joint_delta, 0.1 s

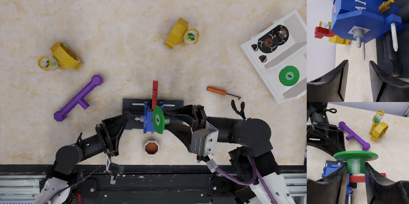R joints 24 82 50 20 -62 -23, 293 -22 235, 7 99 -9, 98 -5 20, 28. L joints -22 85 10 60 46 76, 265 93 94, 35 -92 -20, -46 1 -89, 36. Camera 401 23 783, -11 -3 -99, 0 -100 3

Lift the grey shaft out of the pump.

R500500500500500500472 L493506500513485510499
